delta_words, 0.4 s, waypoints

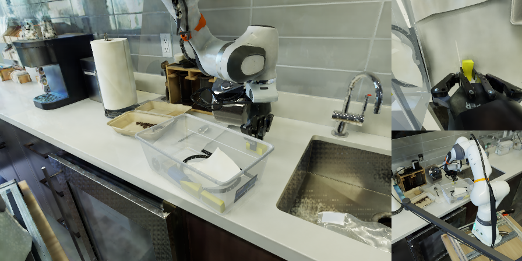R 169 393 654, 1 100 -1, 74 0 67, 30. Camera 419, -3 45 89, 100 6 0

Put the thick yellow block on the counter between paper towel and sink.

R down 3 tipnear 1 close 24
